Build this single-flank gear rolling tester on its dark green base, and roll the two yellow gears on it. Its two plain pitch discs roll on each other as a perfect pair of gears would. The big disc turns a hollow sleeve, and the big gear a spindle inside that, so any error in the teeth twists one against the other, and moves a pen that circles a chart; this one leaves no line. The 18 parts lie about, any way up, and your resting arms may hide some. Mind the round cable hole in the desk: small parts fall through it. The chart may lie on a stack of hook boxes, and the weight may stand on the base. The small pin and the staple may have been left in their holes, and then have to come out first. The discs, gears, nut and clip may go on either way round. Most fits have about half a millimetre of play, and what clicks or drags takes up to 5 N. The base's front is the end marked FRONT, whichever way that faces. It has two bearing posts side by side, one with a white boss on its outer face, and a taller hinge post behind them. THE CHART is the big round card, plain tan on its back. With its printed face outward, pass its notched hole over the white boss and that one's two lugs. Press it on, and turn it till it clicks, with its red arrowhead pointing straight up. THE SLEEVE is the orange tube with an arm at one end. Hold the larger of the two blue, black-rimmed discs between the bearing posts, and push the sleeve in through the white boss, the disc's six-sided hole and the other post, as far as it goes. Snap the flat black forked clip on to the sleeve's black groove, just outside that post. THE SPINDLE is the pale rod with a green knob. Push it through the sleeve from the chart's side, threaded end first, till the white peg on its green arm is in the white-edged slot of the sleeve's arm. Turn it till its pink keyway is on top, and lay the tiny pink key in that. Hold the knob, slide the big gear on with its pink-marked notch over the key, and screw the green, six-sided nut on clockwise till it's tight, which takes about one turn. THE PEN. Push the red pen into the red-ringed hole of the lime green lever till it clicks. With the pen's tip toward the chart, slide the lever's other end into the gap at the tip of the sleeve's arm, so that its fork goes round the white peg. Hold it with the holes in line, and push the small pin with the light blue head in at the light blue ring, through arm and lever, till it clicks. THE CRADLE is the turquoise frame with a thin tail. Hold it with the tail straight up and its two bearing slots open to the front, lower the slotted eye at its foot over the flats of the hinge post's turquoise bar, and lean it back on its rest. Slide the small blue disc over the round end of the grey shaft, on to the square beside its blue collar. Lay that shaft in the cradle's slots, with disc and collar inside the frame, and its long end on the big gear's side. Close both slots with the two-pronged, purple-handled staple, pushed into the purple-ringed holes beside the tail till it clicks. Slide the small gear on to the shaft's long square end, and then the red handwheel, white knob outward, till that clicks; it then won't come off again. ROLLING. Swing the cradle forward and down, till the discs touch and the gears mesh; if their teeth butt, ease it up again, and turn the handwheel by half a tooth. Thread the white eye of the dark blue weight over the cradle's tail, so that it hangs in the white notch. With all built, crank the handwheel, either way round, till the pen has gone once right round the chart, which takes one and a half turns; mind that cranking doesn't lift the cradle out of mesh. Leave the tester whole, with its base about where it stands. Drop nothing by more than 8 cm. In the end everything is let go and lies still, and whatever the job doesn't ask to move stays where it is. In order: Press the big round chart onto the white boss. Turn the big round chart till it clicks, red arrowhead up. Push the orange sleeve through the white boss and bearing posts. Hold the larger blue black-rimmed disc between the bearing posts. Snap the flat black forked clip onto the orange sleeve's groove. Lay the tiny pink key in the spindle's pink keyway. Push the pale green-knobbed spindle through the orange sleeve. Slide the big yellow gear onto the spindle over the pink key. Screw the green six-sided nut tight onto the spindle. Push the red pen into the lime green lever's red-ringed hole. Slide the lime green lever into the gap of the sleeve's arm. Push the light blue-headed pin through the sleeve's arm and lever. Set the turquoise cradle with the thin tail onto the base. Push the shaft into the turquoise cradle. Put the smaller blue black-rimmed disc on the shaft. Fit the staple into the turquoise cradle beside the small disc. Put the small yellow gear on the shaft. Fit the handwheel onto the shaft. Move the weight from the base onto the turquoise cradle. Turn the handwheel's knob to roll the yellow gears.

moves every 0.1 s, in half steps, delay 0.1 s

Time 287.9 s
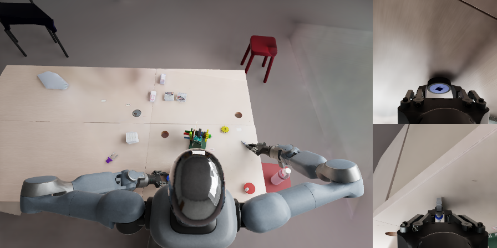C559 R598816394449568553427498432015e640692300 L479814341564572527461501592047e367704290

L515446509493488493490
L515442513480478494490
L520434520479476492490
L522436520479474492490
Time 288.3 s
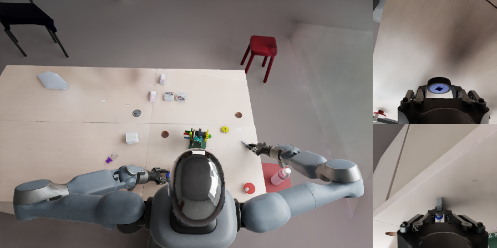C559 R598816394449568553427498432015e640692300 L480804343563573526450512586047e366701285

L516442520478474494490
L518440518479476492490
R498472498 L516442520479474492490
R496442496 L516444520478474494490
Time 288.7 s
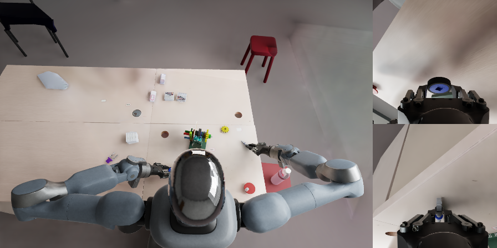C559 R598816393450568553427498432015e641692298 L483793346561575525435530570047e366700285

R479430486502498504490 L516448518480478494490
R462436472501494506490 L517454516484480495490
R461448464497494508490 L511462515488484497490
R461448464499496508490 L513462511488486495490
